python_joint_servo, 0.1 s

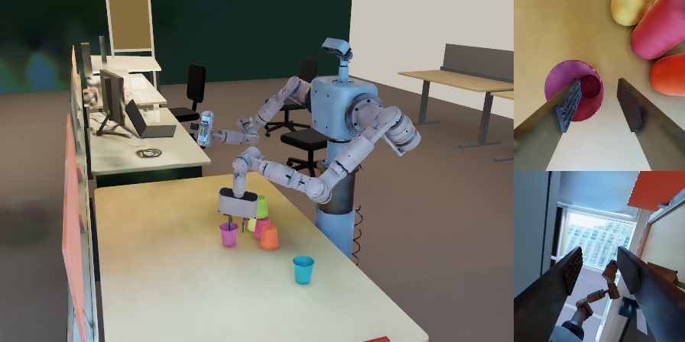R joints -57 64 71 -80 128 58 -2, 561 -138 439, 30 93 22, 26 14 -96, 44. L joints -134 -95 145 -68 -49 84 68, 489 77 82, -6 -36 -93, -86 49 -13, 45. Camera 992 1674 932, -33 -88 -34, -94 35 0
right.servo_j([-1.001, 1.115, 1.241, -1.401, 2.241, 1.011, -0.035])
right.gripper.move(0.044)
left.servo_j([-2.346, -1.650, 2.525, -1.195, -0.847, 1.473, 1.184])
left.gripper.move(0.045)

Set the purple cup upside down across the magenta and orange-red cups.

left.servo_j([-2.340, -1.648, 2.527, -1.197, -0.840, 1.466, 1.183])
